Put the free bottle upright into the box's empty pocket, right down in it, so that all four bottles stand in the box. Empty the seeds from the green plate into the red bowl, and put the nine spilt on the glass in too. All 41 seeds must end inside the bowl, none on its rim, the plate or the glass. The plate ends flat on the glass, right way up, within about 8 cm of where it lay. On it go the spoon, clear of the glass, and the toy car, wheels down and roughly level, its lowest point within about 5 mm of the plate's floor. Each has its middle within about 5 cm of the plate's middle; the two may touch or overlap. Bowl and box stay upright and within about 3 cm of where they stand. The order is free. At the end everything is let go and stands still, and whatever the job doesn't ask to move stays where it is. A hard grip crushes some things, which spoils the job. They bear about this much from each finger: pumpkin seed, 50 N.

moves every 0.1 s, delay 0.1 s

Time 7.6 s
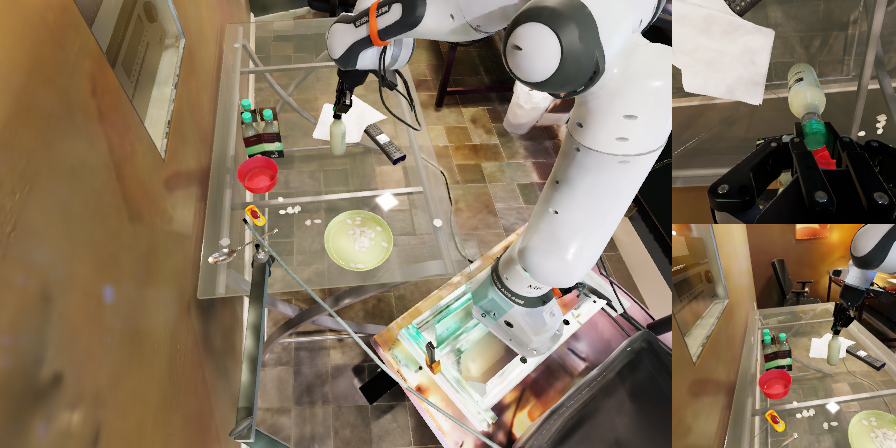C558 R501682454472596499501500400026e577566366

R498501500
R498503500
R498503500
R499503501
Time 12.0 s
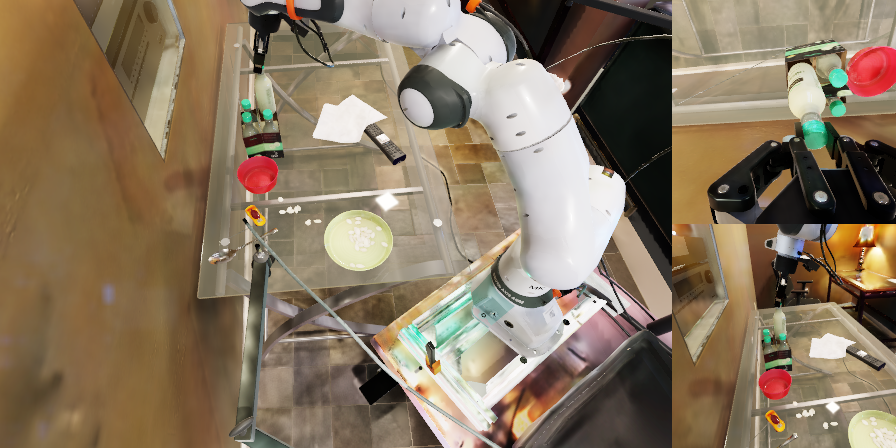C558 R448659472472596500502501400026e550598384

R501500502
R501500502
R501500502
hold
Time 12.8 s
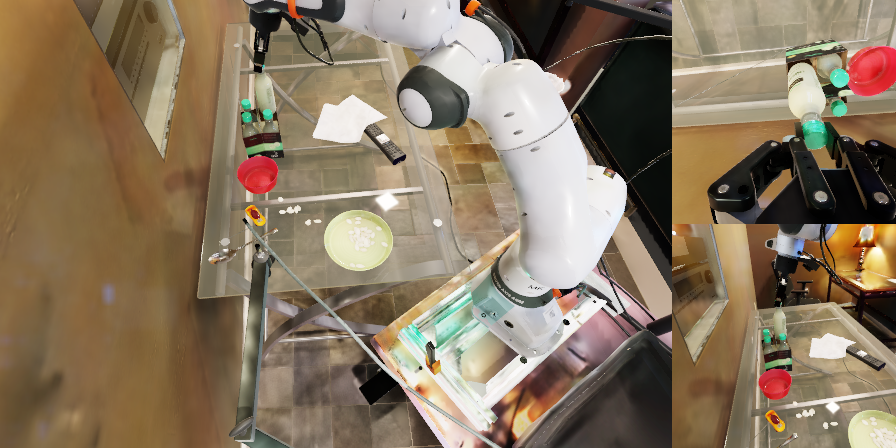C558 R449659472472596499501500400026e550599385

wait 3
R500502499
R499505499
R498508499
R498511499
R498512499
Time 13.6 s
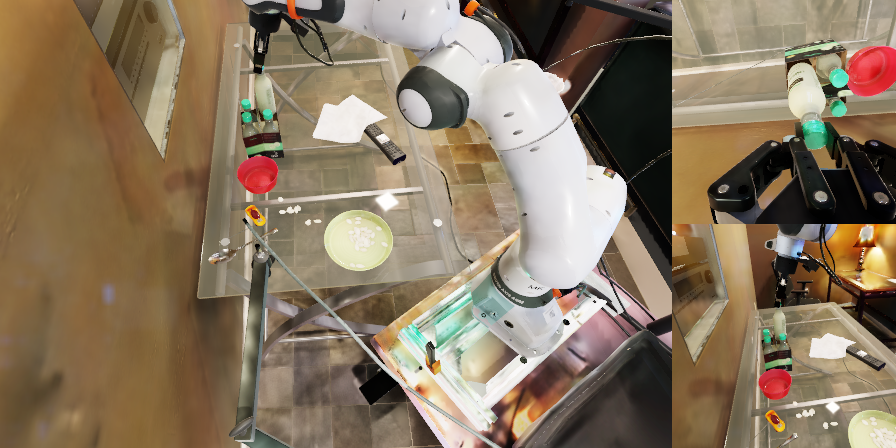C558 R448660472472596499501499400026e550600386

R498512500
R498509500
R498509501
R498509501
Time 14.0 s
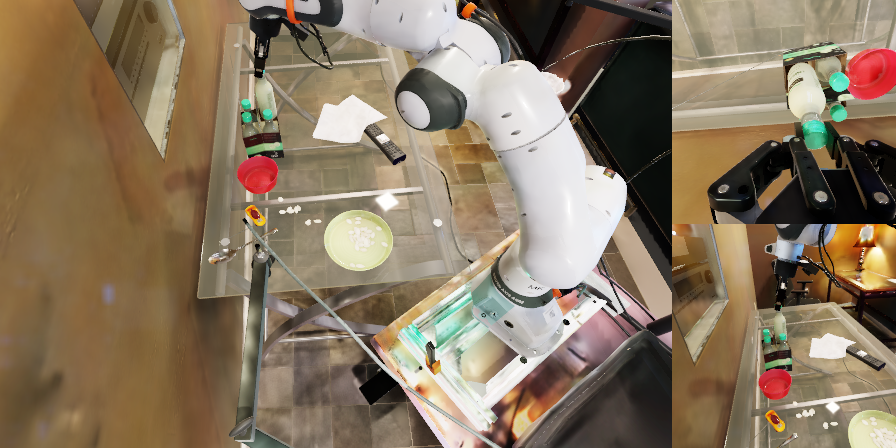C558 R448663472473596498501498400026e549601386

R498508501
R498507500
R499505500
R499503500
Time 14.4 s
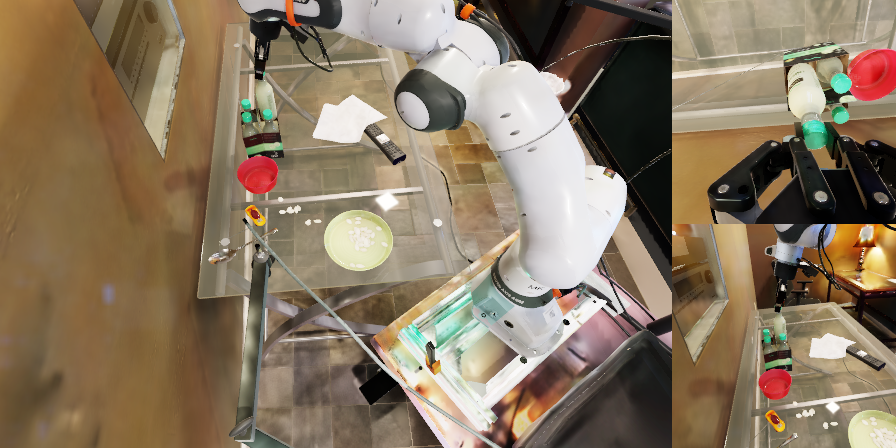C558 R448664472473596498501498400026e549601386

R499502500
R499502500
hold
R501500498
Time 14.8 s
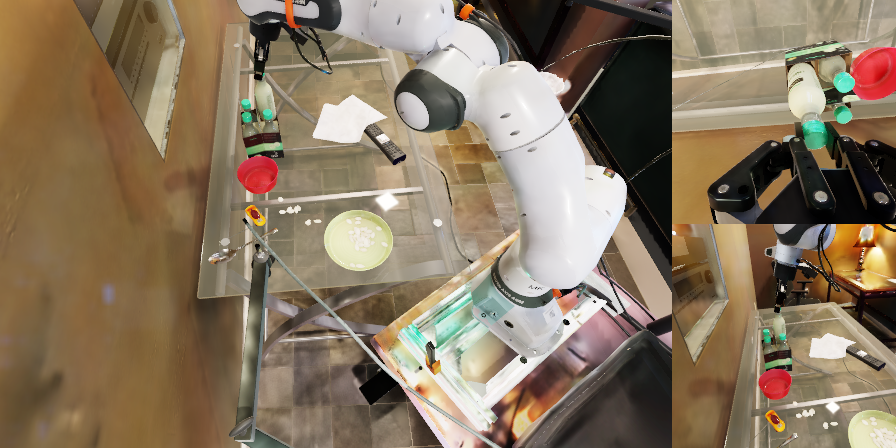C558 R448665473472596499501499400026e549601386

R502498498
R503496498
R502496498
R502497499
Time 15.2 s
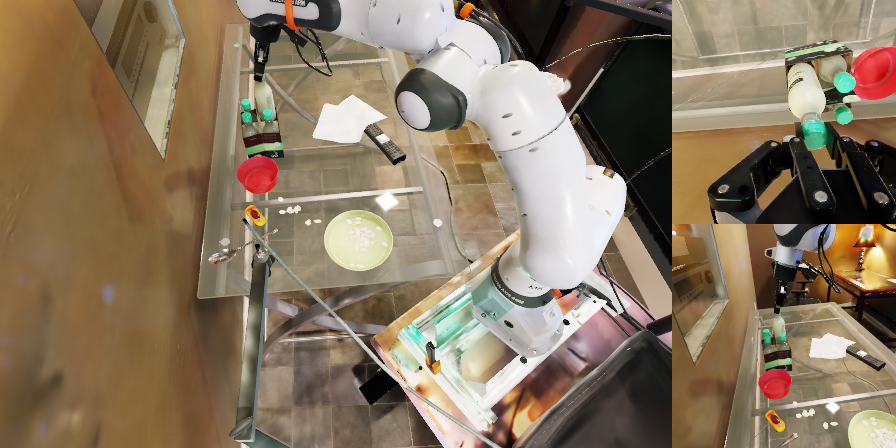C558 R448665472472596500501500400026e549600385

hold
hold
R499502500
R499502500
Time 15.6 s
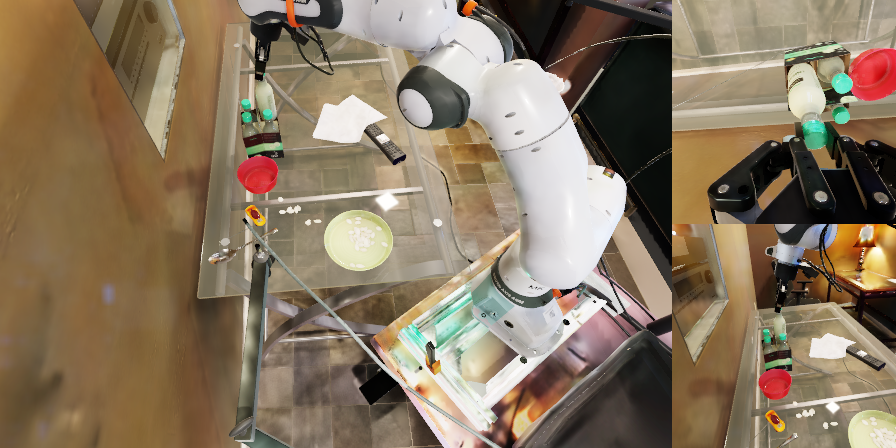C558 R448665472472596499501500400026e550599385

R498507501
R498512501
R498526501
R498538501
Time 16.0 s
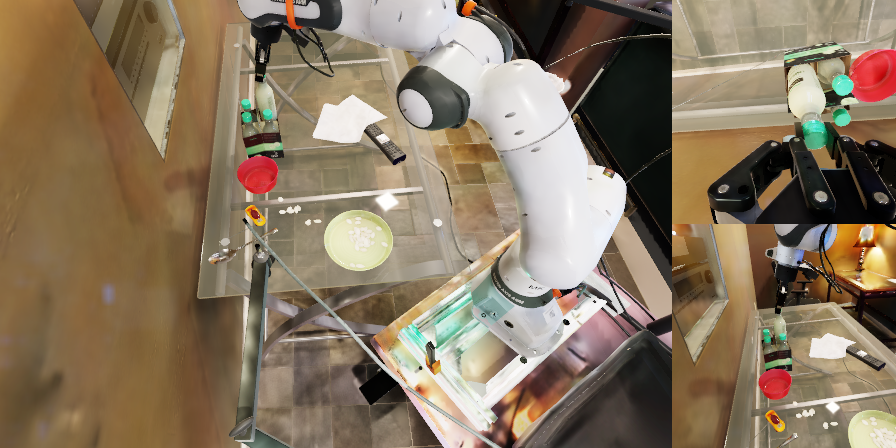C558 R448667472472596500501500400026e549599385

R497533501
R497538501
R496541502
R496533502
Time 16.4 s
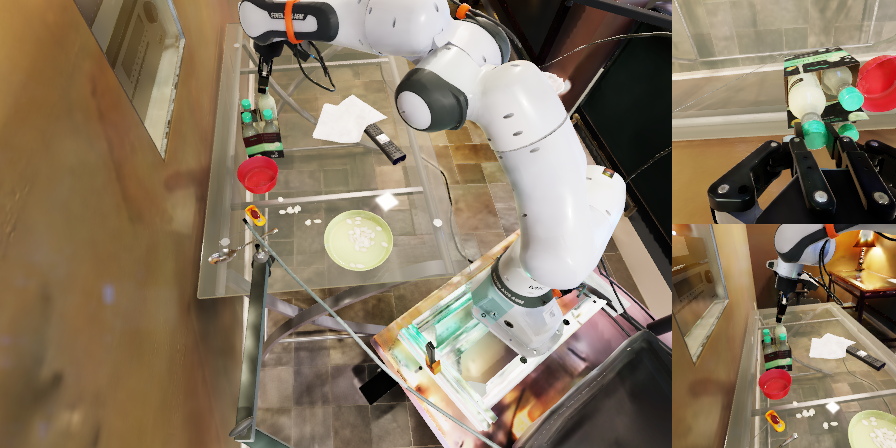C558 R449678472473596500501500400026e549600385

R496531502
R496529502
R496525502
R496522503
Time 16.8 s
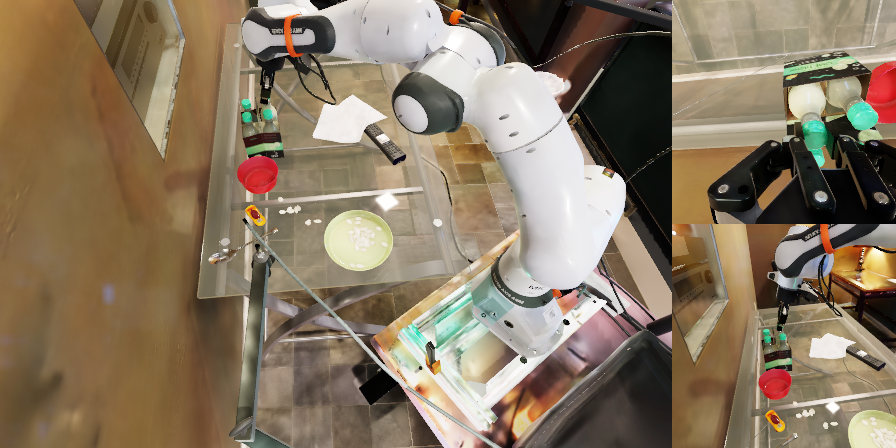C558 R449685471473596500501500400026e548602385

R496515503
R496509503
R496505503499500502517
R496504503499500502517
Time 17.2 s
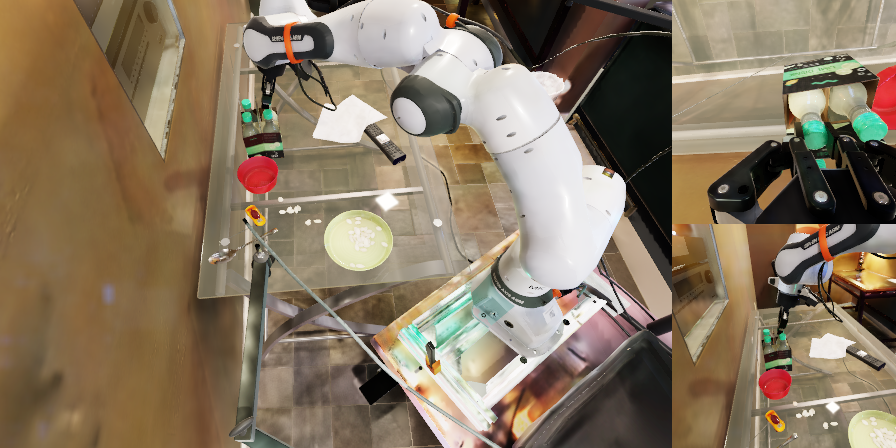C558 R449689471473596500502501400026e547603385

R496504503499500502517
R497504502499500502511
R498505502
R498505502
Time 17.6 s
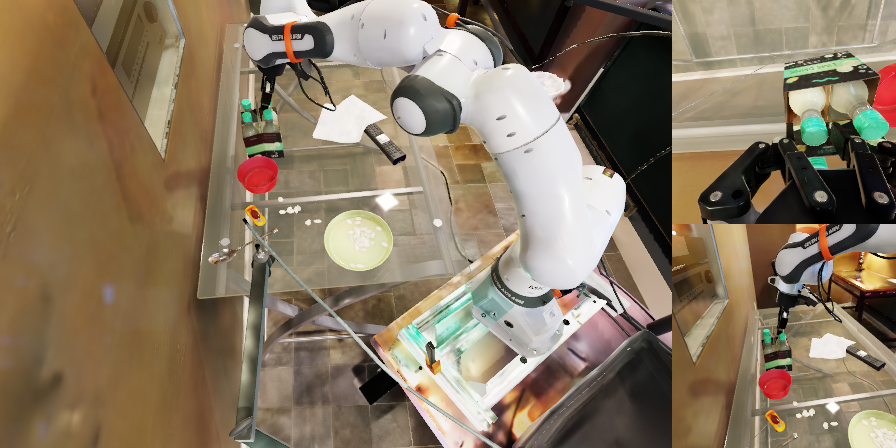C558 R448689472472596500502500400043e547603386

R498505501
R497503501
R497502501
R498500501
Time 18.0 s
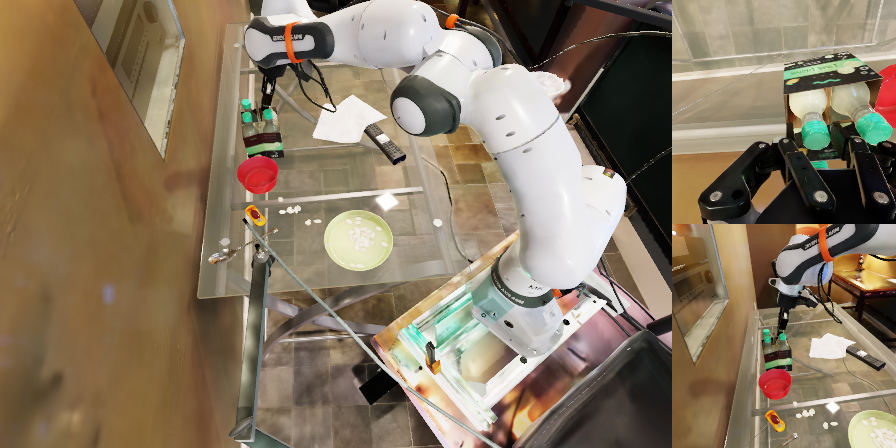C558 R448690472471596499502500400043e547604386

hold
hold
R500492500
R500486500
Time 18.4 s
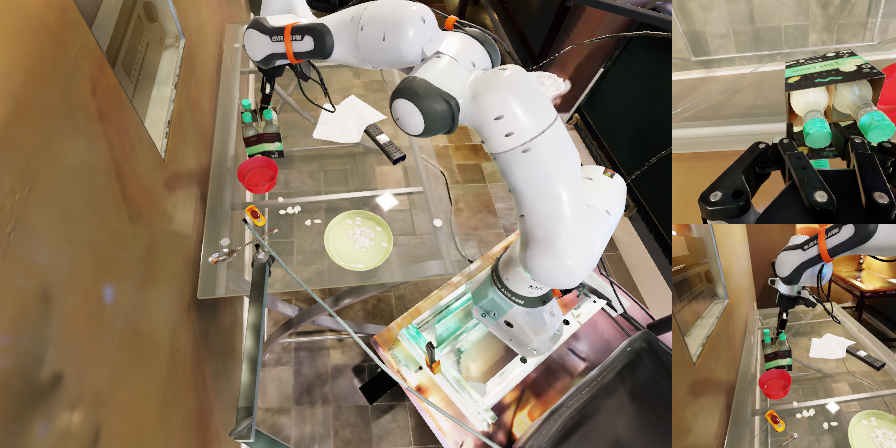C558 R447690472471596500502500400043e547605386

R501474499
R503465497
R505470495
R507479494498501497500
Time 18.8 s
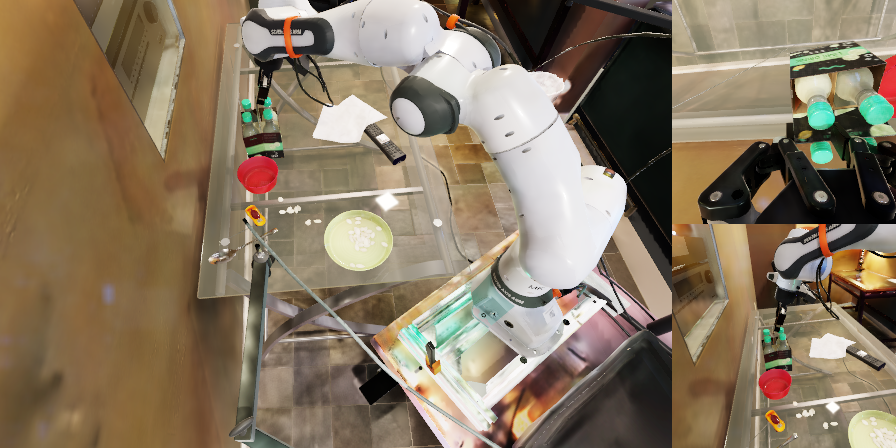C558 R445683474469595501503502400043e547604386

R509489494498501497500
R509496494498501497500
R510498494498502496500
R509498494498502496500
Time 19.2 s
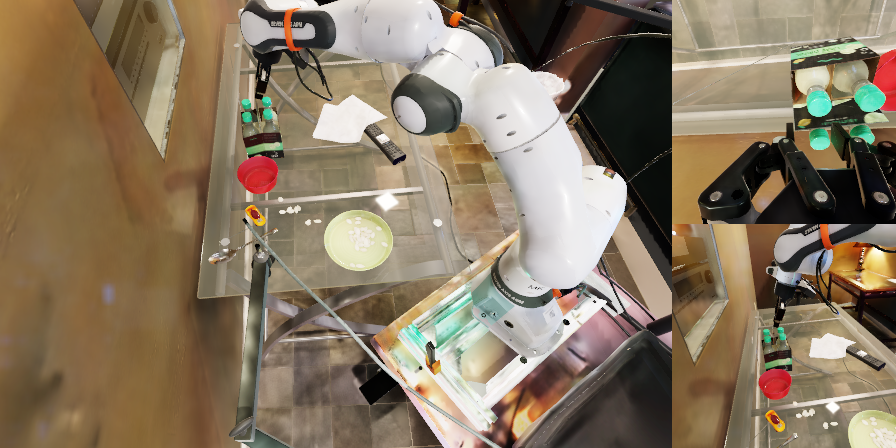C558 R446681473469595500503501400043e548603386

R508497495498501497500
R507497497
R506497499
R505499500
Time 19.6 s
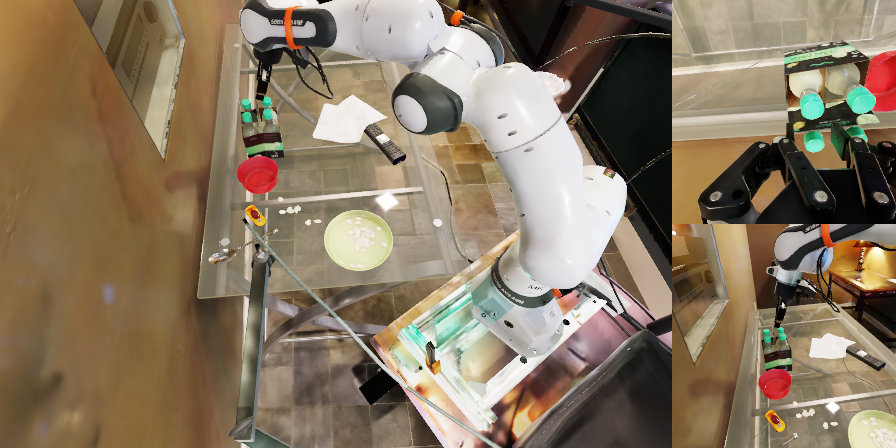C558 R447680472470595498502499400043e548603386

R504501500
R502502499
R502502499
R501501499
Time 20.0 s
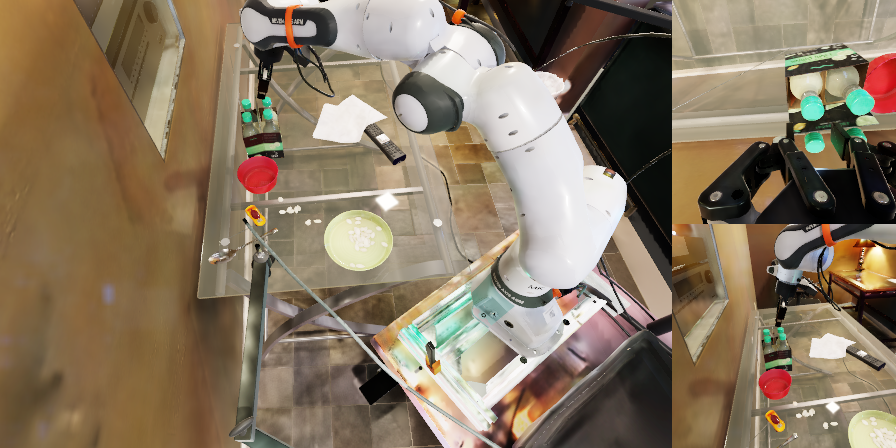C558 R447680472471596499502499400043e548602386

hold
hold
hold
hold
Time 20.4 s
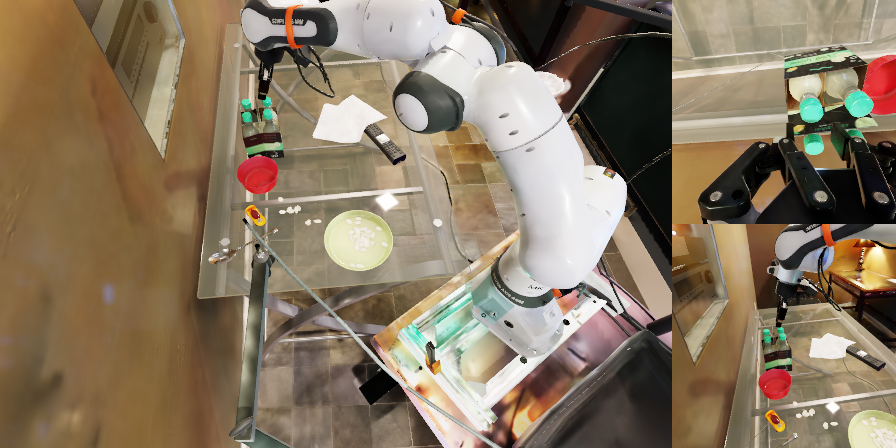C558 R448680472471596498502499400043e549602386

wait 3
R500496496
R502490492
R509481480502501500500
R515473469502502499500
R520480458503504498500
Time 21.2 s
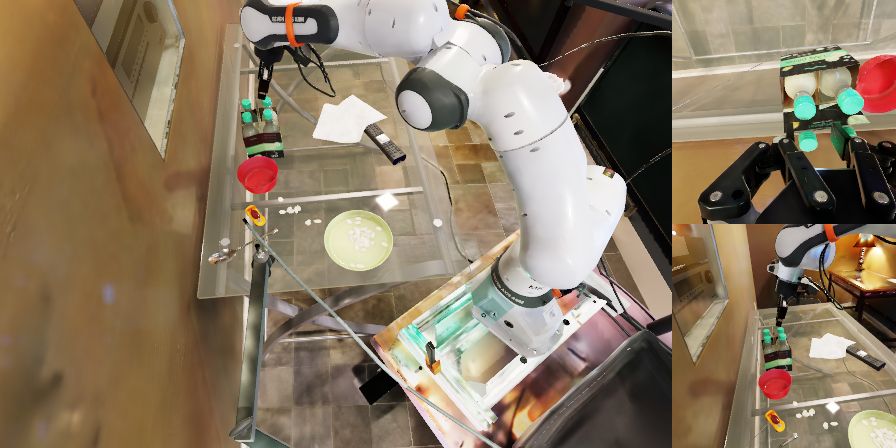C558 R449676469472596499502500400043e550596382

R523490452503505497500
R526501449504506496500
R522505461503505497500
R522508462503505497500
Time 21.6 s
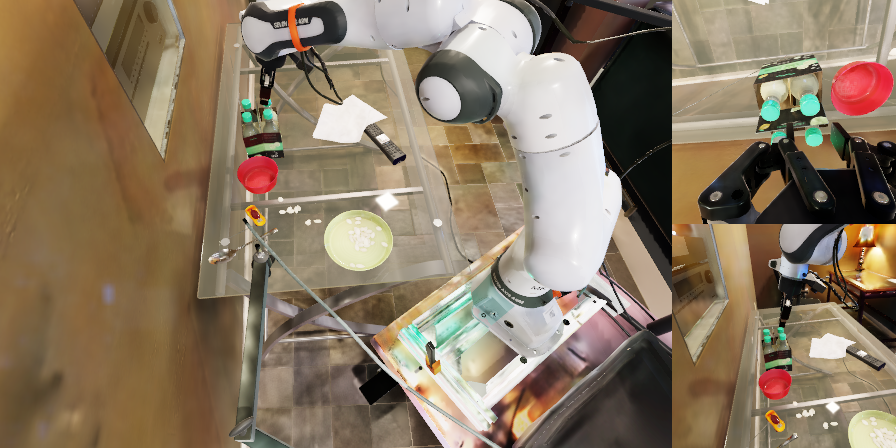C558 R453674457475597503498502400043e554585374

R522508463504506498500
R523509461505507497500
R518506467504505498500
R517505465504505498500
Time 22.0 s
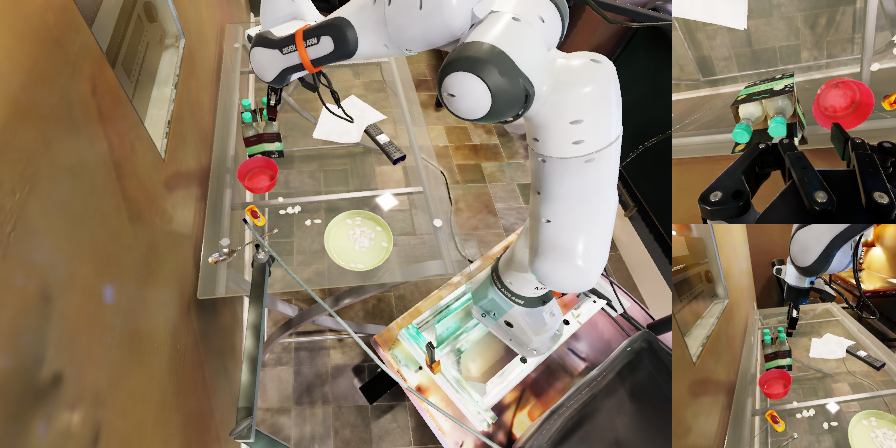C558 R460678444480598508493506400043e558576365

R517504464504506498500
R519505462505507498500
R514503468504506499500
R514503467504505499486
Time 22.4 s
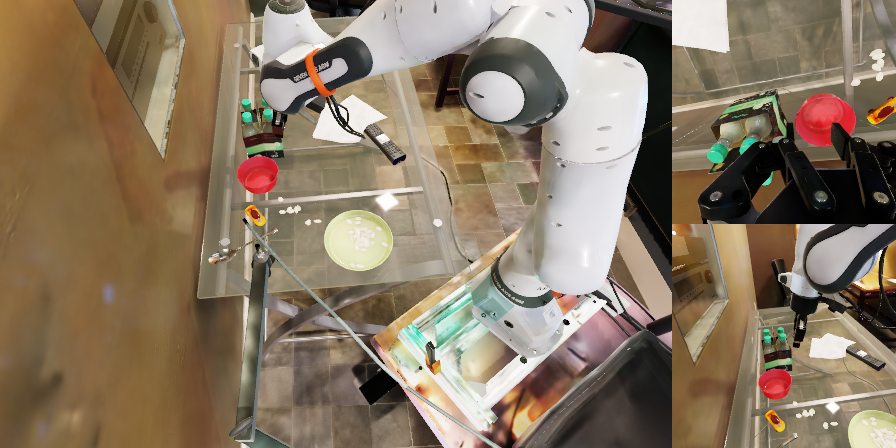C558 R465681433484598512488510401043e562571359

R515503467505506499486
R516504464505506498488
R511502470504505499500
R511501469504505500500
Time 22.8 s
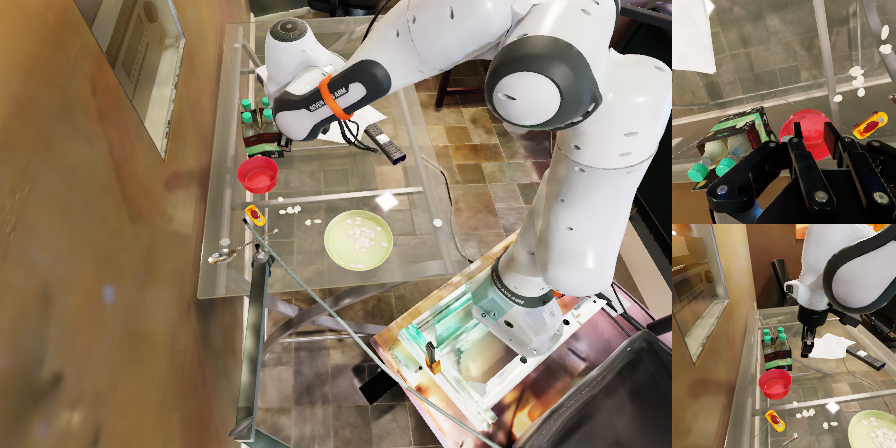C558 R470684422489598516484514402028e566567354

R512501469505506499500
R514503466506507499500
R509501472504505500500
R509501470504505500500
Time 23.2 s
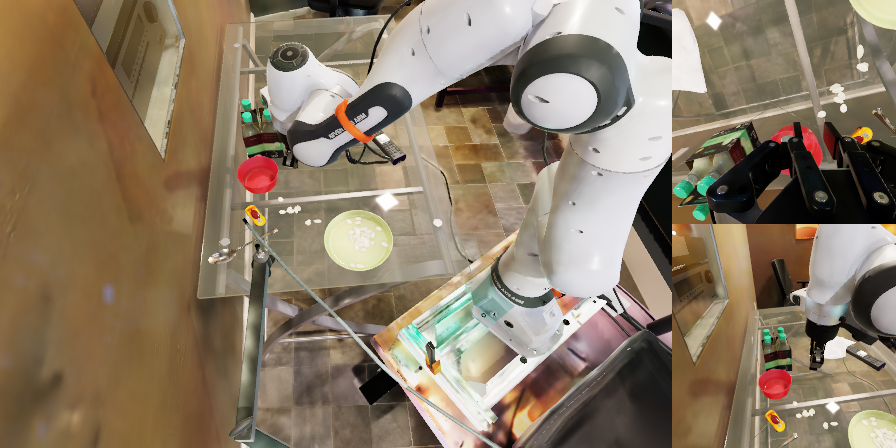C558 R475686412493598520480518404028e570565350

R510501470504506500500
R512501467505507499500
R508500473504506500500
R508500472504506499500
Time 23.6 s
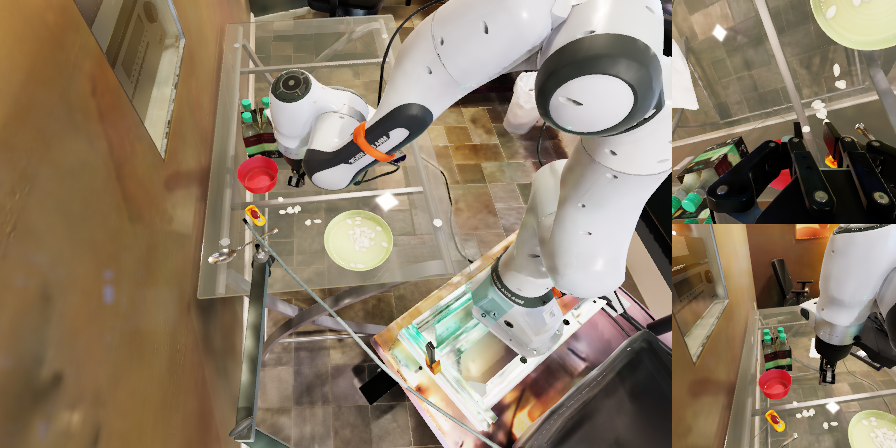C558 R481690400497597524476523406028e574562347

R509500471505506499500
R512501467505507498500
R509499473504506498500
R510498471504506497500
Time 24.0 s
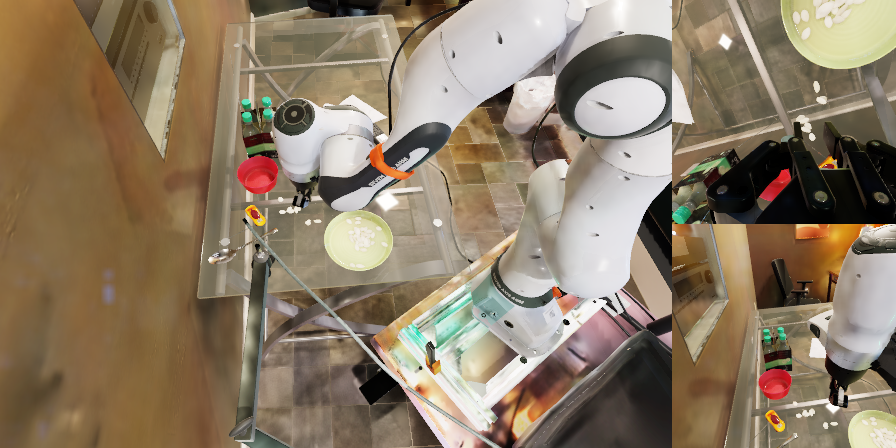C558 R485693389500596528472527408028e576561345

R510498470505506497500
R511499466505507497500
R508498472504506498500
R508499471505506498500
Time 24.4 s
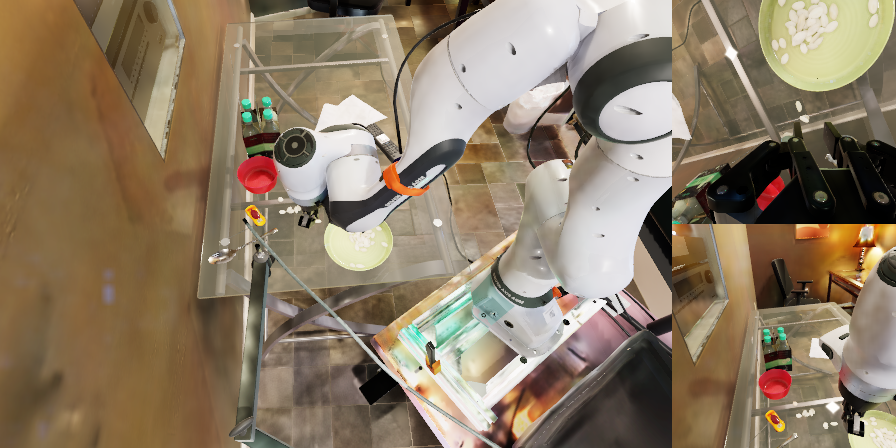C558 R490695378505595530469530410028e578560342

R509499470505507497500
R510500466506507497500
R506498472505506497500
R506499471505506498500
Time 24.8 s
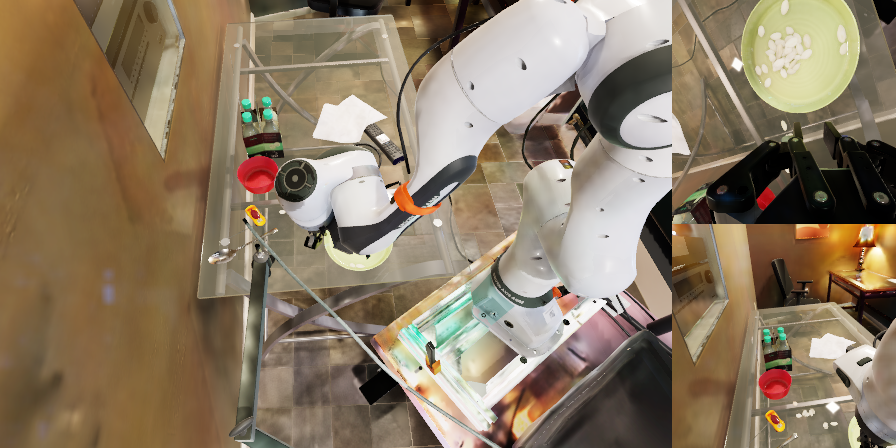C558 R495698367510594533465535413028e579560340

R507501471505506497500
R509503467506507497500
R504501475505506498500
R504509477504505498500
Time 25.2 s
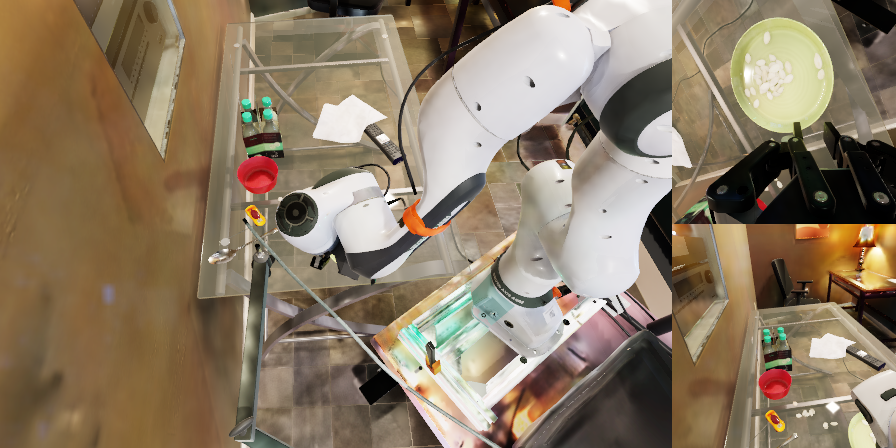C558 R501700357515592537463539416028e578560338

R504516482504505498500
R503520485504505498500
R500523491503505498500
R495523497503503499500
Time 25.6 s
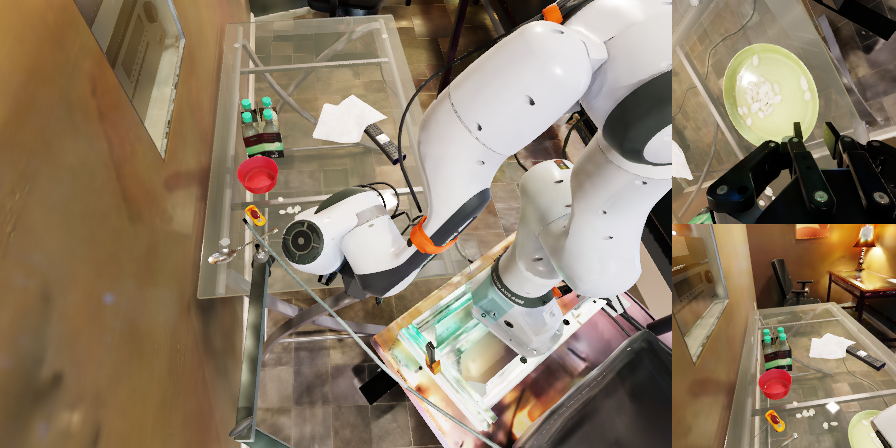C558 R506705352519591538461542418028e576561336

R491521502502502500500
R488519503
R487517502
R486514503
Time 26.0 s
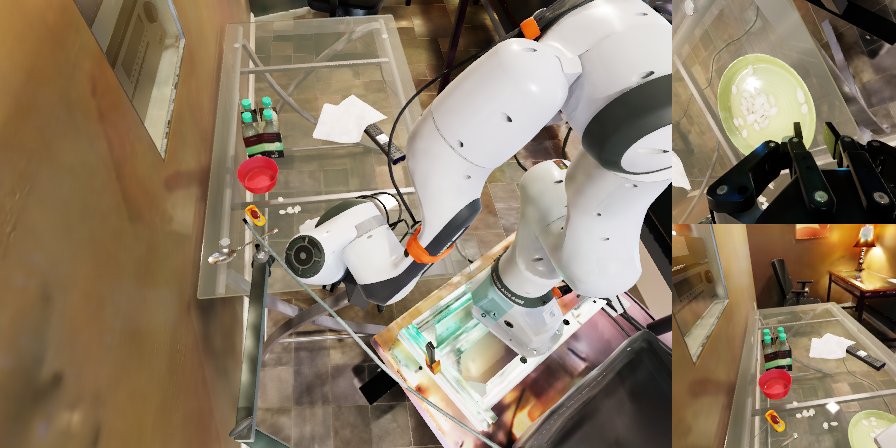C558 R508711352521590539461544419028e572562335

R486513504
R486512504
R486512505
R486511505
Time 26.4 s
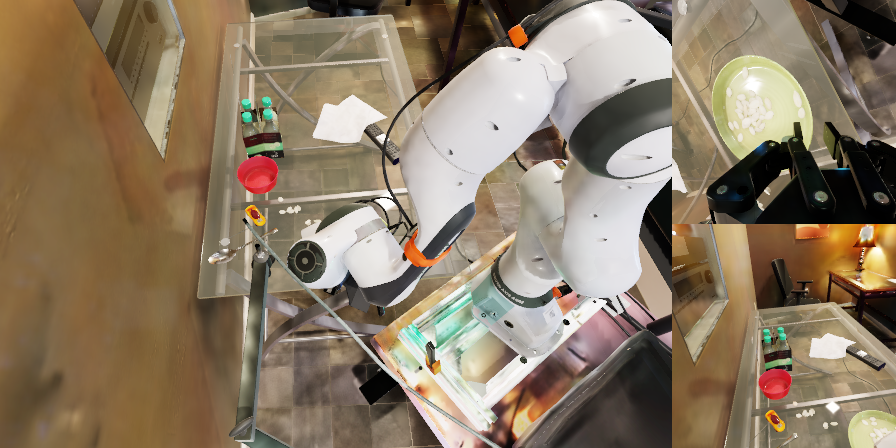C558 R508714352521590539461544419028e569563335

R485508505
R485505504
R484503504
R484502504501502502500
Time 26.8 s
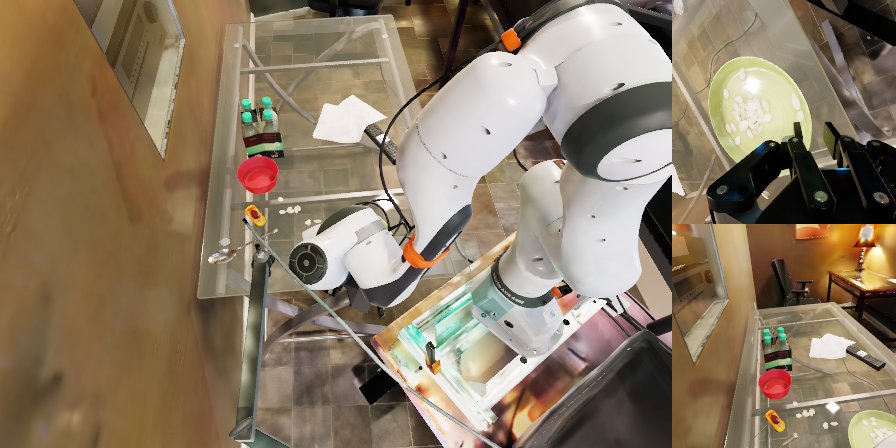C558 R508715352521590539461545419028e568564334

R484502504501502502500
R485502504
R487502503
R491502501
